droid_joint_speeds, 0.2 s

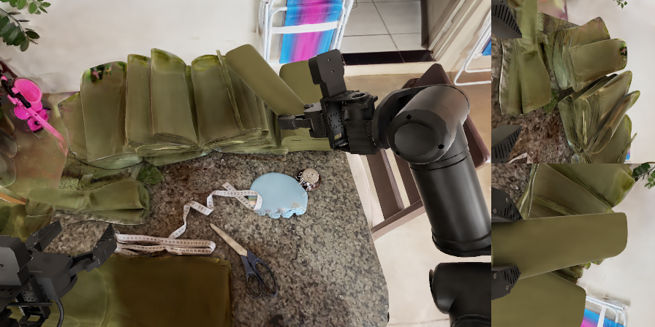R joints -42 -44 14 -105 -79 79 -22, 594 -237 209, 64 28 -71, 39 -92 -1, 51. L joints 29 16 19 -161 32 70 6, 384 241 142, 83 -10 -55, -13 -99 -2, 108. Camera 159 -82 754, 49 -5 -87, -8 -100 1

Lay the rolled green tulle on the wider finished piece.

[-0.15, 0.01, 0.15, -0.04, -0.08, 0.07, 0.08, 0.89, 0.00, 0.00, 0.00, 0.00, 0.00, 0.00, 0.00, 0.00]
